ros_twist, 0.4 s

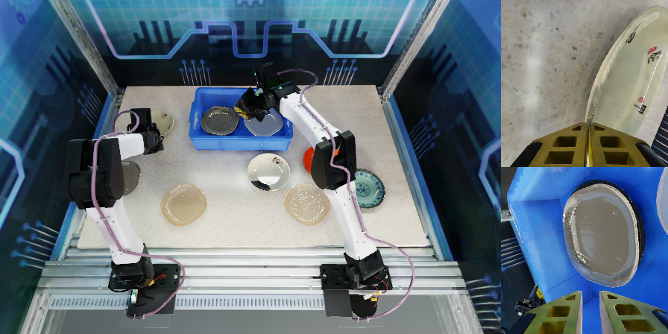R 529 40 128, 34 63 -70, -30 -63 -72, 14. L 483 357 33, 63 15 -76, 74 19 65, 3. Camera -113 0 846, 50 0 -87, 0 -100 0

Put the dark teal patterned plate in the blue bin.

right_twist: {linear: {x: -0.182, y: -0.224, z: -0.032}, angular: {x: -0.05, y: 0.11, z: -0.40}}
right_gripper: {position: 0.028}
left_twist: {linear: {x: 0.014, y: -0.067, z: 0.248}, angular: {x: 0.05, y: -0.24, z: -0.37}}
left_gripper: {position: 0.000}
